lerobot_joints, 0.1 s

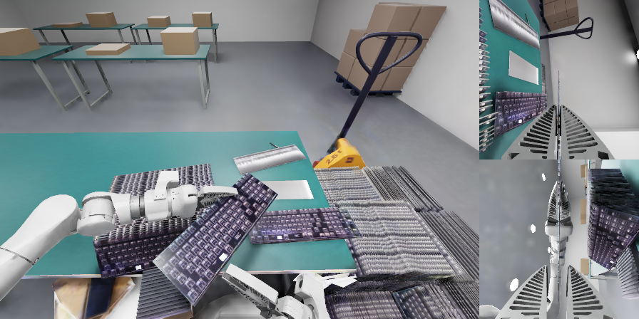R joints -87 -48 -31 -108 95 -15 55, 213 41 197, 45 85 27, 9 26 -96, 36. L joints 63 49 1 -107 -116 56 -6, 430 45 212, 35 -91 -22, -8 -26 96, 6. Base. Camera 59 23 675, 75 0 -66, 1 -100 0
{"right_j1.pos": -87.4, "right_j2.pos": -48.3, "right_j3.pos": -31.0, "right_j4.pos": -108.2, "right_j5.pos": 95.1, "right_j6.pos": -15.0, "right_j7.pos": 54.8, "right_grip.pos": 30, "left_j1.pos": 62.7, "left_j2.pos": 49.3, "left_j3.pos": 1.0, "left_j4.pos": -106.6, "left_j5.pos": -116.2, "left_j6.pos": 56.0, "left_j7.pos": -6.4, "left_grip.pos": 5, "forward.pos": 0.0, "left.pos": 0.0, "turn_left.pos": 0.0}

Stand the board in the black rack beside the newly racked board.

{"right_j1.pos": -90.6, "right_j2.pos": -51.1, "right_j3.pos": -28.9, "right_j4.pos": -108.6, "right_j5.pos": 96.3, "right_j6.pos": -13.6, "right_j7.pos": 56.3, "right_grip.pos": 32, "left_j1.pos": 62.7, "left_j2.pos": 49.8, "left_j3.pos": 0.6, "left_j4.pos": -106.6, "left_j5.pos": -113.3, "left_j6.pos": 56.9, "left_j7.pos": -9.2, "left_grip.pos": 0, "forward.pos": 0.0, "left.pos": 0.0, "turn_left.pos": 0.0}
